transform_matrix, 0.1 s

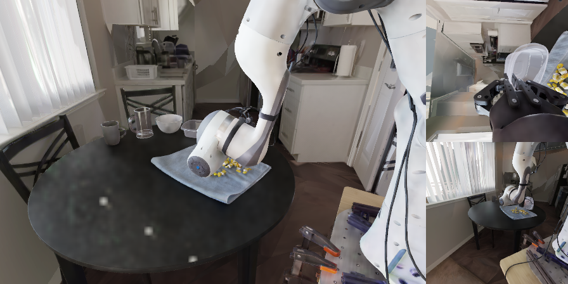R 526 -175 199, 19 -98 -1, -1 1 -100, 16. Camera 139 568 509, 51 -75 -41, -83 -56 0
matrix: -0.982 -0.007 0.187 0.526 -0.187 0.014 -0.982 -0.175 0.005 -1.000 -0.015 0.199; gripper: 0.016

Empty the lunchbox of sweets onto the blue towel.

matrix: -0.982 -0.025 0.186 0.525 -0.188 0.094 -0.978 -0.168 0.007 -0.995 -0.097 0.210; gripper: 0.000
